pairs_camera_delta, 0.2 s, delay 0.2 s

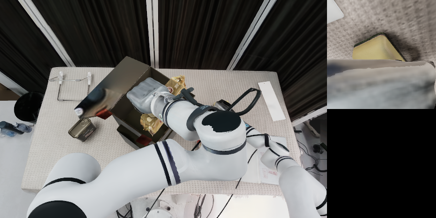R 281 12 909, 34 3 94, -86 -39 33, 102, tips -25 72 134, -32 160 136, -31 81 79, -47 80 71, -69 77 75. L -5 -12 551, 41 22 88, -62 -64 45, 42, tips 8 94 118, 25 128 144, 27 77 83, 41 81 70, 58 76 64. Camera 861, 2 -37 -93

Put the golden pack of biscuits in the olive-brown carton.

R: position x=+0 y=+0 z=+0 rotation rx=+0.0 ry=-0.1 rz=+0.0 | L: position x=+1 y=+11 z=+38 rotation rx=+1.3 ry=+1.1 rz=-0.2 grip=-27 thumb thumb_x=+0 thumb_y=+0 thumb_z=+0 index index_x=+0 index_y=+1 index_z=+0
